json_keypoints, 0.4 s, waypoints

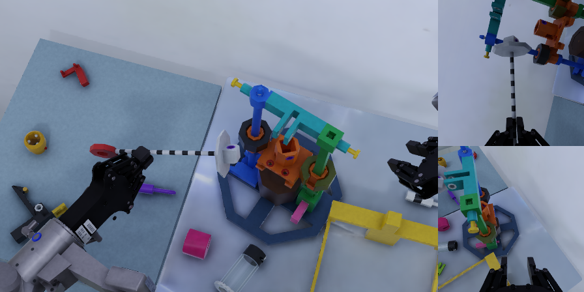R 506 -159 212, 35 62 -71, 87 -49 0, 28. L 424 172 176, 92 -39 -2, -14 -28 -95, 6. Camera 104 -29 1031, 39 12 -91, 29 -96 0
{"right": {"points": [464.3, -232.8, 296.8, 484.8, -146.7, 212.2, 527.0, -170.6, 212.0]}, "left": {"points": [313.4, 219.5, 178.3, 422.0, 168.9, 163.4, 425.6, 176.1, 187.8]}}

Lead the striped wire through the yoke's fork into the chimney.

{"right": {"points": [464.4, -232.7, 297.0, 484.4, -146.4, 212.4, 527.4, -170.7, 212.1]}, "left": {"points": [324.1, 205.8, 188.0, 418.9, 131.8, 192.4, 416.1, 132.1, 212.2]}}
